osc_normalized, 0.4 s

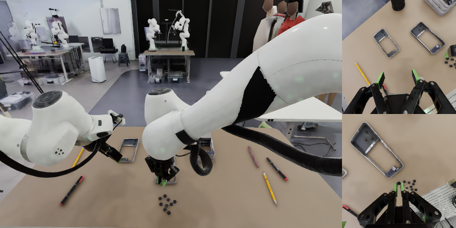R 399 30 53, 0 0 -100, -58 -82 -1, 9. L 468 226 110, 45 -18 -87, -52 -85 -9, 81. Camera -104 -9 585, 89 1 -46, 1 -100 0

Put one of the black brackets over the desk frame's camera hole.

[0.615, -0.101, -0.003, 0.000, 0.000, 0.000, 1.00, 0.000, 0.000, 0.000, 0.000, 0.000, 0.000, -1.00]
